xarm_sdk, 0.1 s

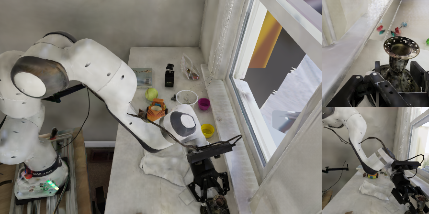R 547 -418 43, 1 -92 -40, -100 -2 0, 50. Camera 300 -603 742, 22 67 -71, 95 -32 0
arm.set_servo_cartesian([546.7, -418.1, 43.1, 179.4, -66.6, -88.5])
arm.set_gripper_position(486)

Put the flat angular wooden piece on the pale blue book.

arm.set_servo_cartesian([545.9, -392.1, 64.4, 179.5, -66.6, -88.7])
arm.set_gripper_position(479)
